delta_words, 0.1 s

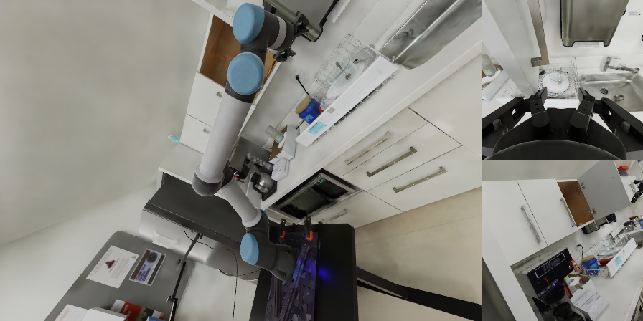R 286 84 677, 40 56 72, 87 0 -49, 58. Camera 571, -30 16 94, 47 88 0

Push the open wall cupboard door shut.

R left 16 up 1 away 6 tipaway 0 open 1
